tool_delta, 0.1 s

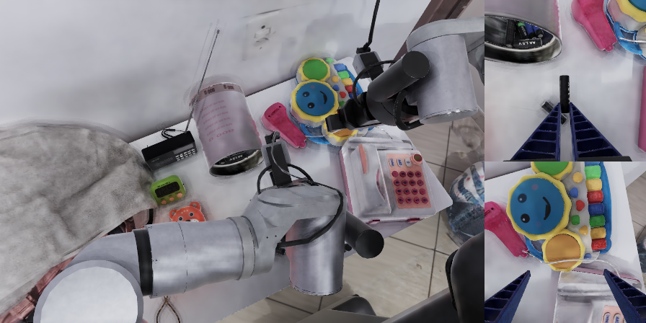R 237 648 341, -10 95 30, 98 3 21, 103. L 75 675 206, -8 85 52, 96 -7 25, 13. Camera 746, 0 93 37, 100 0 0

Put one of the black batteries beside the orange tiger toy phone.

R500500500500500500501 L491485462502489497487
